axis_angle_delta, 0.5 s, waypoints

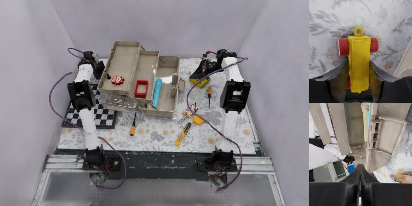R 455 -191 172, 14 90 -42, -6 -41 -91, 0. L 582 373 27, 57 -11 -82, 26 -91 31, 35. Camera -190 -3 947, 52 3 -86, 1 -100 -2

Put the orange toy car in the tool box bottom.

right position: 0.0 0.0 0.0
left position: 0.4 0.5 1.9; gripper: 0.0
